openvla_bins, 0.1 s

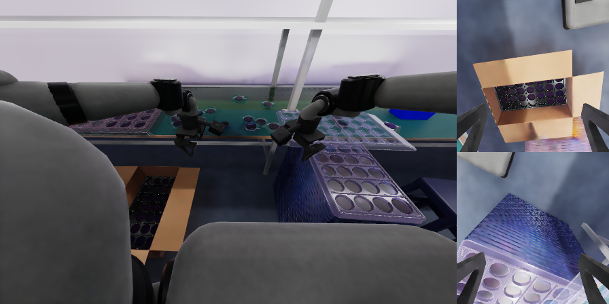R 227 -7 499, 0 70 71, -41 -65 64, 89. L -124 -24 540, -1 71 70, -19 69 -70, 89. Base. Camera 527, 0 -70 -71

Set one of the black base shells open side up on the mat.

128 128 128 128 128 128 253 128 128 128 128 128 128 253 132 128 128
